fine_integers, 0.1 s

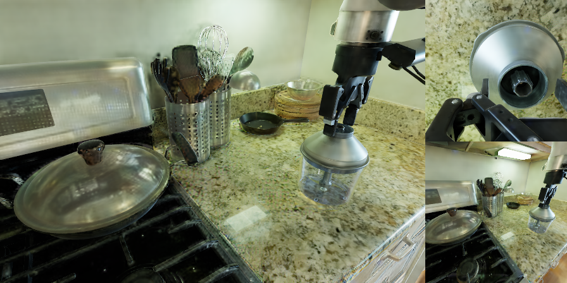R 474 46 165, 0 0 -100, -15 99 0, 76. Camera 196 500 381, 78 -43 -47, -49 -87 -1
47404,4639,16481,2296,-31311,38,7627

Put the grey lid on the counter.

47366,4636,16483,2295,-31298,38,7631
